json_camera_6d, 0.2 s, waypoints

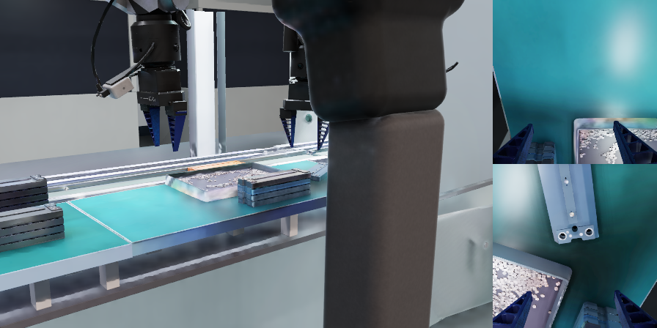R 145 -47 1216, 0 98 21, 84 11 -53, 71. L -159 -39 976, 1 98 21, -62 -16 77, 71. Camera 298, 0 -98 -21
{"right": {"position": [0.145, -0.047, 1.216], "rotation": [0.544, -0.173, 0.821, 0.839, 0.114, -0.532], "gripper": 0.071}, "left": {"position": [-0.159, -0.039, 0.976], "rotation": [-0.787, 0.135, -0.601, -0.616, -0.161, 0.771], "gripper": 0.071}}

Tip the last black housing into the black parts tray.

{"right": {"position": [0.175, -0.060, 1.271], "rotation": [0.475, -0.175, 0.862, 0.880, 0.094, -0.465], "gripper": 0.072}, "left": {"position": [-0.159, -0.039, 0.976], "rotation": [-0.790, 0.126, -0.599, -0.613, -0.159, 0.774], "gripper": 0.072}}
